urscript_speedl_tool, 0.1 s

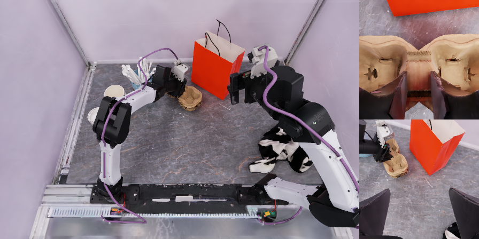R 180 538 433, -28 33 90, 95 -6 32, 86. L -16 862 658, 59 58 56, 69 -1 -72, 29. Camera 953, -3 87 49, 100 3 0

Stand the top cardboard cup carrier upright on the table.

speedl(in_tool([0.000, 0.000, 0.000, 0.00, 0.00, 0.00]), a=5) # right
rq_move(0) # right
speedl(in_tool([0.026, -0.003, -0.009, -0.01, 0.02, -0.02]), a=5) # left
rq_move(205) # left
